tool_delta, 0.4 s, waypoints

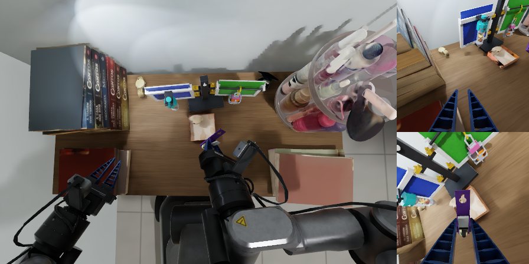R 12 571 4, -19 72 66, 75 54 -37, 22. L -274 552 -53, 37 50 78, 91 0 -42, 16. Camera 700, -5 100 7, 100 5 0

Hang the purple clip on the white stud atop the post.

R547459525517539438478 L500500500500500500501
